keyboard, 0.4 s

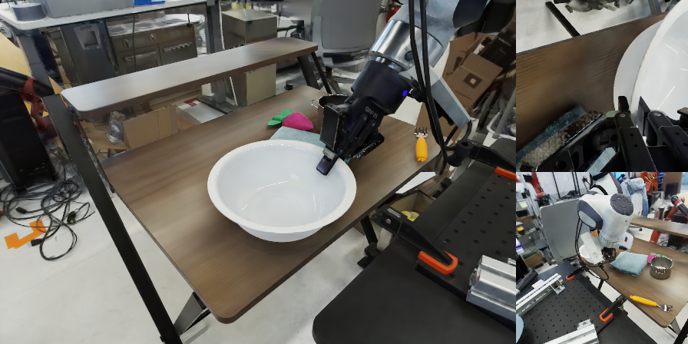R 105 296 415, -52 80 -29, -69 -59 -41, 10. Camera 374, -1 59 81, 100 1 0

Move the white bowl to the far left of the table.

> a37 r2 w31 x10
